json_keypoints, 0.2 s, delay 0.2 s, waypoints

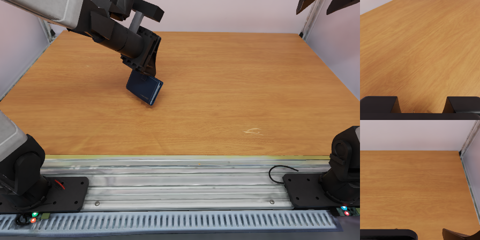R 337 -311 253, 76 -2 -65, -2 -100 1, 72. L 325 94 87, 56 -52 -65, -70 -72 -2, 18. Camera -196 31 425, 70 -3 -71, -3 -100 2
{"right": {"points": [246.0, -308.5, 330.7, 337.8, -264.8, 252.1, 336.3, -356.8, 253.0]}, "left": {"points": [258.3, 157.2, 164.2, 311.7, 80.9, 86.2, 338.1, 108.0, 87.0]}}

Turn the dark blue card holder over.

{"right": {"points": [246.0, -308.5, 330.5, 337.7, -264.8, 251.8, 336.2, -356.8, 252.8]}, "left": {"points": [261.9, 145.0, 144.3, 301.4, 47.3, 84.4, 329.7, 65.5, 82.8]}}
